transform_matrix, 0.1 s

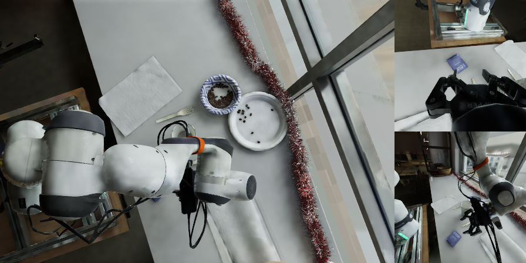R 334 -168 68, -66 27 -70, 25 96 14, 77. Camera 439 -155 1255, 3 10 -99, 94 -34 0
matrix: -0.713 0.245 -0.657 0.334 0.079 0.959 0.273 -0.168 0.697 0.143 -0.703 0.068; gripper: 0.077

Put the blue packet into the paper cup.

matrix: -0.778 0.010 -0.628 0.306 -0.062 0.994 0.093 -0.172 0.625 0.112 -0.772 0.072
